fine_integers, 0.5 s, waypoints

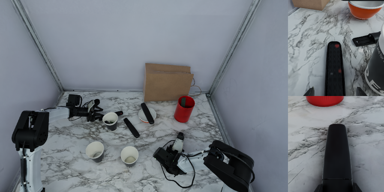R 290 -242 20, 78 -35 -52, -41 -91 1, 34. L 500 222 61, 28 -85 -45, -94 -33 3, 50. Camera -88 -29 853, 68 -2 -73, -1 -100 2
29037,-24171,1973,25148,-5287,14104,3369,49977,22189,6076,18406,-12853,11095,4985

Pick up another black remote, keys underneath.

27857,-19474,8994,27306,-178,15851,0,37505,27823,11414,18384,-12795,10548,4978
